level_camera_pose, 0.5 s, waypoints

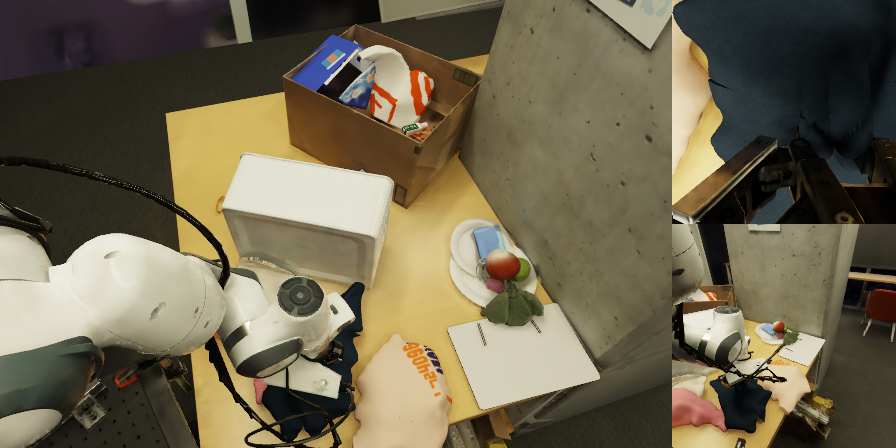R -51 946 357, 1 100 10, -98 -1 18, 32. Camera 1044, 0 79 61, 100 0 0
R487736339501600510402499518032

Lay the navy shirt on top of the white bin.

R487733339501600509402500519000
